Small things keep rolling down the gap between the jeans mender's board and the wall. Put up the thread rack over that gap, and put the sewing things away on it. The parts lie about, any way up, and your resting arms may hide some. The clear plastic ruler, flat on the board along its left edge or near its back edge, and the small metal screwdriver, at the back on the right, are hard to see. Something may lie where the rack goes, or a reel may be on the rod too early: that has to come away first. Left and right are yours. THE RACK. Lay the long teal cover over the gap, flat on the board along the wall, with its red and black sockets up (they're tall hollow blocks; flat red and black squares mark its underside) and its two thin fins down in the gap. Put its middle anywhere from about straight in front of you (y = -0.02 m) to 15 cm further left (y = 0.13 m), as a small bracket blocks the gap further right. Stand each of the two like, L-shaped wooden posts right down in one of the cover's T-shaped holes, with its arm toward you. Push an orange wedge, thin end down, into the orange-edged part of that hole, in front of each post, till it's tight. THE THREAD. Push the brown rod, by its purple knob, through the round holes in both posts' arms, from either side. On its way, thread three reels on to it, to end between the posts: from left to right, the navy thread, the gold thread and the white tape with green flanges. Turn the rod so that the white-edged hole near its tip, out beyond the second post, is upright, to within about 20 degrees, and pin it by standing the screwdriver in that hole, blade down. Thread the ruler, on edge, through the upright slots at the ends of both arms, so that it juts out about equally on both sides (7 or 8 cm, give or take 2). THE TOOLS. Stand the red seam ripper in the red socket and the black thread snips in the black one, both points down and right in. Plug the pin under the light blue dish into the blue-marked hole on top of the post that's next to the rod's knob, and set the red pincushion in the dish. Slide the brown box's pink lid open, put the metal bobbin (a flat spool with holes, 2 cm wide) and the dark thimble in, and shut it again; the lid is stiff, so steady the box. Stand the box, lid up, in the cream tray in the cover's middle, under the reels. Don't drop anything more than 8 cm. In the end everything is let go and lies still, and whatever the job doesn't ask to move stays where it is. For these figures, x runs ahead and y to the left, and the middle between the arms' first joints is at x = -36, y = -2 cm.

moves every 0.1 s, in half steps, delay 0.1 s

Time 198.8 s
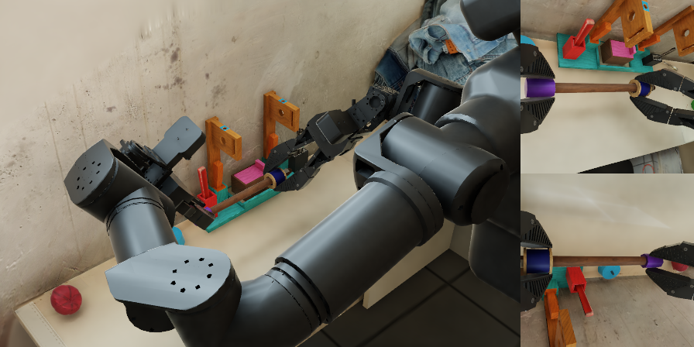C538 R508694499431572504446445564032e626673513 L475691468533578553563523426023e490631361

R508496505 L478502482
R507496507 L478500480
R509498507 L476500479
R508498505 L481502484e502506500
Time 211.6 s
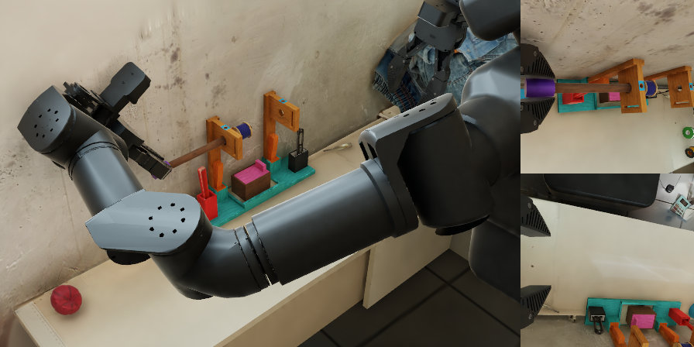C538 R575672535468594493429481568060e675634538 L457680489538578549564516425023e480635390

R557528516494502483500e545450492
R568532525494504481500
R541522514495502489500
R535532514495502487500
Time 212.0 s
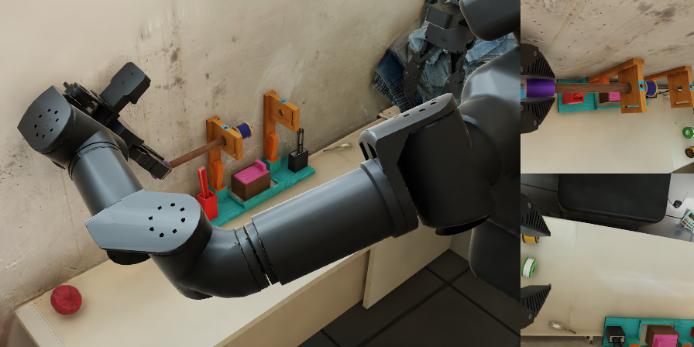C538 R586677537477597489428491569060e682627536 L457680489538578549564516425023e480635390

R539550512493502485500
R547562513494504483500
R531540507495502487500
R524544504495500489500
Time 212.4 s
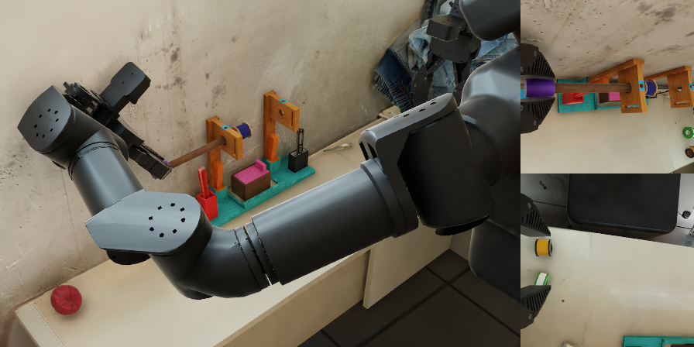C538 R593686539487598485428501569060e685625535 L457680489538578549564516425023e480635390

R523558506495502489500e500504500
R532570505493502485500
R522544504497502490500
R512538503497502494500
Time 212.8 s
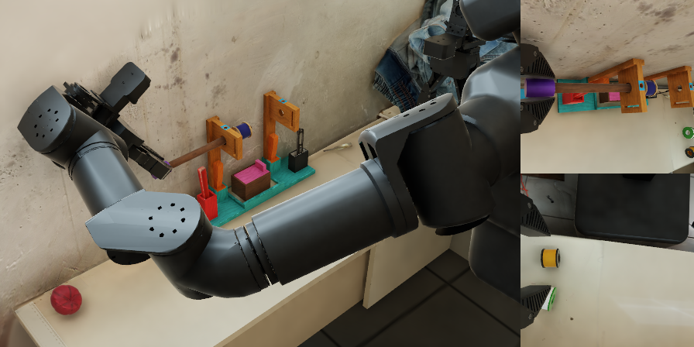C538 R597697540494598482429508570060e684626535 L457680489538578549564516425023e480635390

R512540503496500496500
R514544501497500494500
R512536501499502494500
R508530499
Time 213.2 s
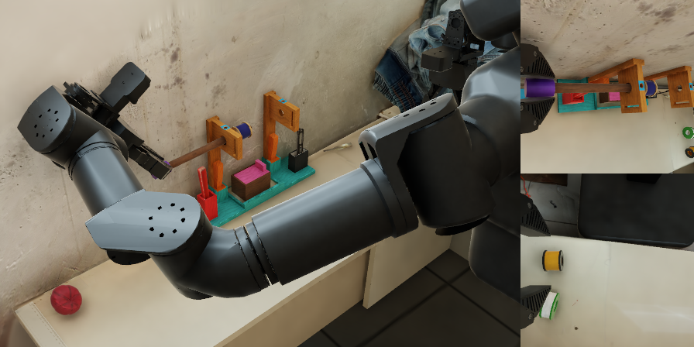C538 R599704541497598481429512570060e684629535 L457680489538578549564516425023e480635390

R506518499
R504516498
R504516500
R504518500
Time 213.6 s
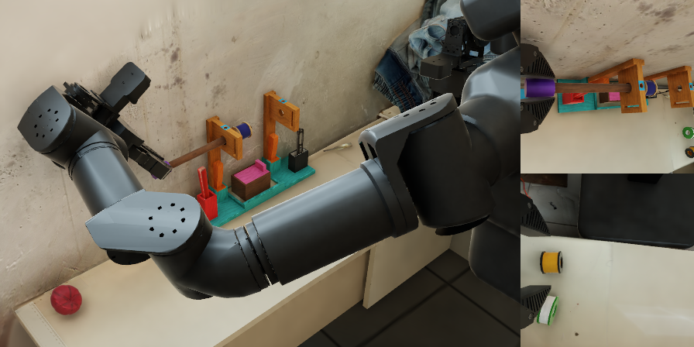C538 R600707541497598481429512570060e684630534 L457680489538578549564516425023e480635390

R504518498
R502518498
R502516498
R502510500
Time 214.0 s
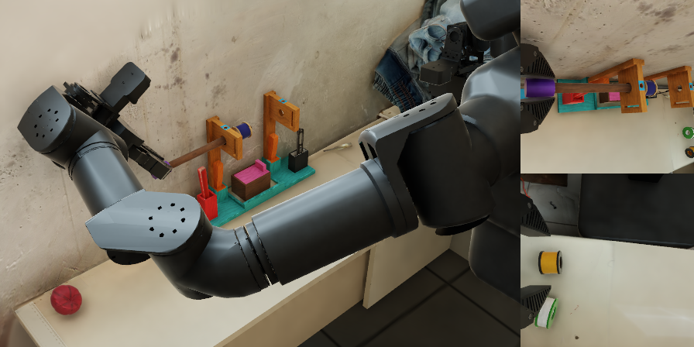C538 R600709540497598480429512570060e684630534 L457680489538578549564516425023e480635390

R502504500
hold
hold
R500516500498500498500
R500528500
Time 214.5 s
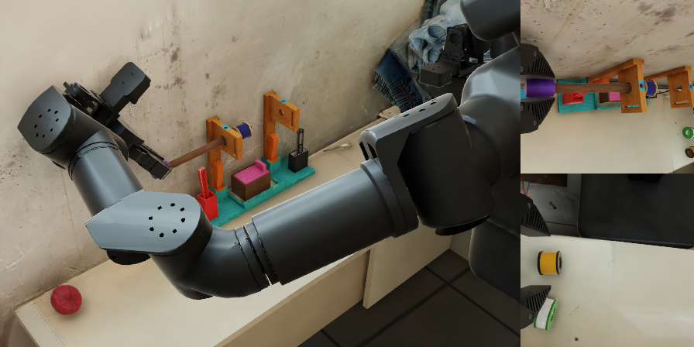C538 R601711541498598480430513570060e684631534 L457680489538578549564516425023e480635390

R500536496498500500495
R502534498500500500495
R504528496
R500524496
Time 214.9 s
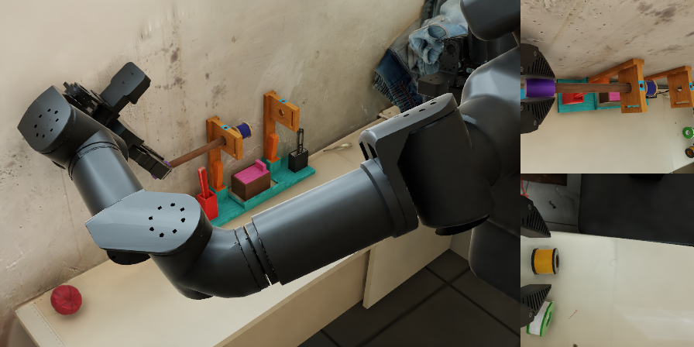C538 R601717540498598480430513570056e683634533 L457680489538578549564516425023e480635390

R500520498
R500518496
R500512498
R500514498
